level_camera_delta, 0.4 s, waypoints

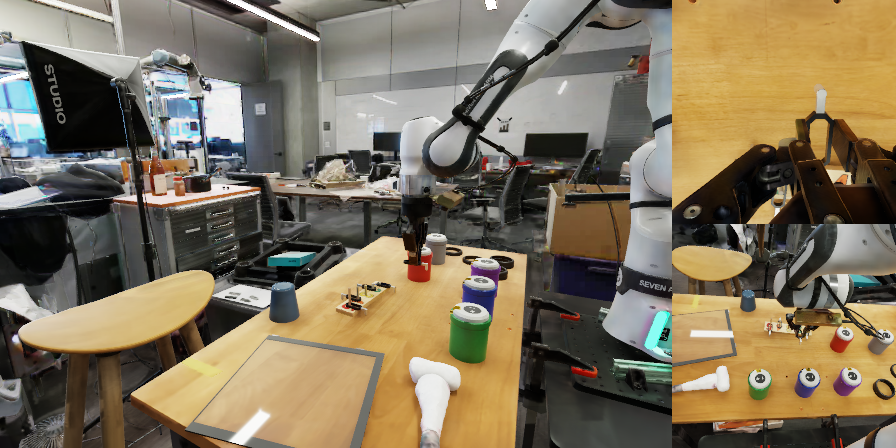R 200 290 832, 1 100 -2, -50 -1 -86, 19. Camera 426, 0 23 97, 100 1 0

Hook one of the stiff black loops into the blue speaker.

R575485475503491502481
